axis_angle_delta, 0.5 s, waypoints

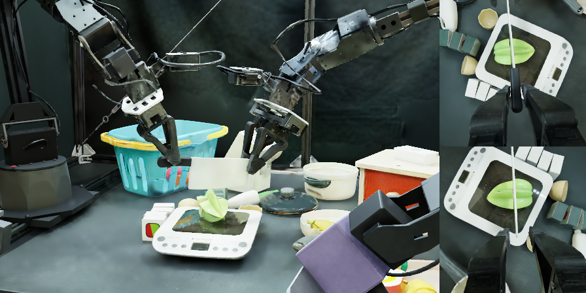R -1 55 119, -30 50 -81, 85 52 1, 22. L -75 164 144, 28 -45 -85, -85 -52 -1, 11. Camera -879 -115 334, 95 24 -20, 24 -97 0

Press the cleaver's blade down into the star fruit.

right position: -0.6 0.7 -1.2; rotation: -0.99 0.11 -0.05 0.5; gripper: 1.9
left position: 0.0 0.0 -0.9; rotation: 0.35 0.11 0.93 0.2; gripper: 0.0
